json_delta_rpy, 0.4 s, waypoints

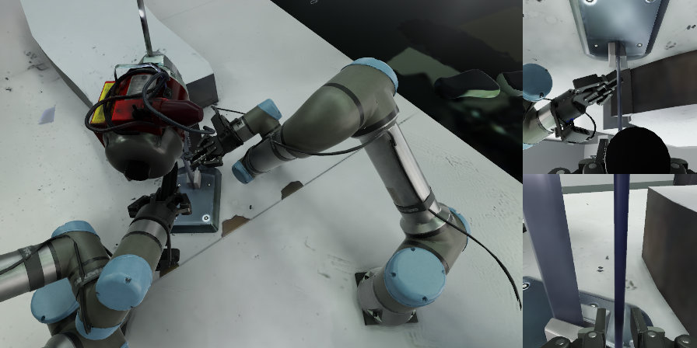R 438 157 75, -32 87 -39, 94 34 -1, 24. L 216 168 258, 84 0 -54, -1 100 0, 38. Camera -177 -43 925, 55 -2 -84, -5 -100 -1

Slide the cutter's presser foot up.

{"right": {"position": {"x": -2.8, "y": 8.5, "z": -4.5}, "rotation": {"roll": 0.0, "pitch": -0.1, "yaw": 0.0}, "grip": 0.27}, "left": {"grip": 0.32}}
